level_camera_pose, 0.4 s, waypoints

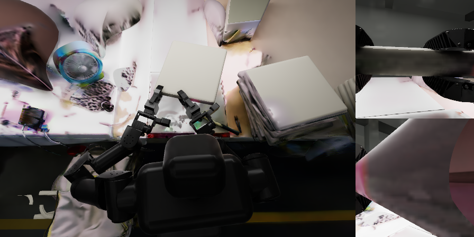R 11 844 457, -56 -1 83, 0 100 0, 31. L -90 844 488, 37 0 93, 1 100 -1, 31. Camera 1080, 0 94 35, 100 0 0
R503711364444499583500600500031 L478711372537500593501600499031

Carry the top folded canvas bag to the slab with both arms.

R485740354430500572500600500000 L459740357520501598500600499000
